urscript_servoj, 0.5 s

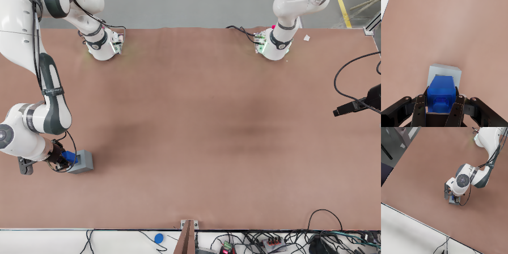R joints 7 33 -11 -91 6 125 61, 694 -25 138, -2 -4 -100, -90 -43 3, 47. Camera 873 536 1046, -33 0 -94, 1 100 -1
servoj([0.1304, 0.5825, -0.1980, -1.5871, 0.0997, 2.1779, 1.0562])
rq_move(117)

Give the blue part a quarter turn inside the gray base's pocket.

servoj([0.1361, 0.5962, -0.2118, -1.5776, 0.1467, 2.1753, 1.1981])
rq_move(235)
